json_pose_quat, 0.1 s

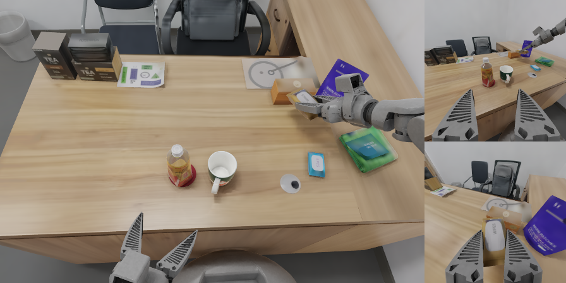R 715 -242 116, 69 26 -68, 37 -93 1, 64. L 316 206 169, 80 -29 -53, -34 -94 0, 119. Camera 183 145 773, 51 -8 -86, -6 -100 6
{"right": {"position": [0.715, -0.242, 0.116], "rotation": [0.070, -0.899, -0.172, -0.396], "gripper": 0.064}, "left": {"position": [0.316, 0.206, 0.169], "rotation": [0.085, 0.860, -0.151, 0.480], "gripper": 0.119}}

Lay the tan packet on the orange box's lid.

{"right": {"position": [0.741, -0.231, 0.125], "rotation": [0.053, -0.905, -0.124, -0.404], "gripper": 0.024}, "left": {"gripper": 0.120}}
